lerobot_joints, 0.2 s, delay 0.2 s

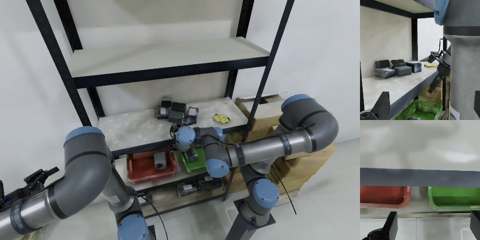R joints -11 -77 -119 -75 58 76, 339 6 -48, 52 -11 -85, 0 -99 13, 78. L joints 11 -96 -93 -175 76 180, 161 511 149, 41 -91 7, -91 -41 0, 88. Camera -303 205 729, 73 -21 -65, -27 -96 1
{"right_j1.pos": -10.8, "right_j2.pos": -76.7, "right_j3.pos": -118.9, "right_j4.pos": -75.1, "right_j5.pos": 58.1, "right_j6.pos": 76.3, "right_grip.pos": 90, "left_j1.pos": 10.7, "left_j2.pos": -96.0, "left_j3.pos": -92.9, "left_j4.pos": -175.1, "left_j5.pos": 76.4, "left_j6.pos": 179.7, "left_grip.pos": 100}

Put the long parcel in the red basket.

{"right_j1.pos": -18.4, "right_j2.pos": -73.0, "right_j3.pos": -107.8, "right_j4.pos": -86.7, "right_j5.pos": 60.7, "right_j6.pos": 74.3, "right_grip.pos": 90, "left_j1.pos": 10.7, "left_j2.pos": -96.0, "left_j3.pos": -92.9, "left_j4.pos": -175.1, "left_j5.pos": 76.4, "left_j6.pos": 179.7, "left_grip.pos": 100}
